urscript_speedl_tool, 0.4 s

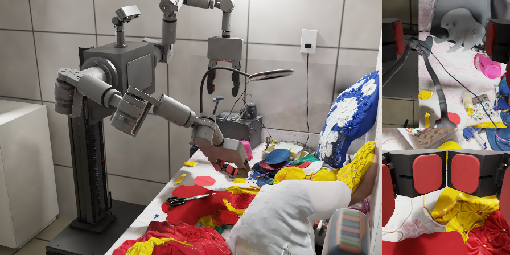R 194 837 1689, 31 77 56, 88 0 -48, 1. L 168 601 2187, -2 100 -3, 95 1 -31, 106. Camera 890, 0 34 94, 100 0 0

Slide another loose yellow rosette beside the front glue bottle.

speedl(in_tool([-0.027, 0.022, 0.002, 0.01, -0.03, 0.01]), a=5) # right
rq_move(255) # right
speedl(in_tool([0.000, 0.000, 0.000, 0.00, 0.00, 0.00]), a=5) # left
rq_move(0) # left
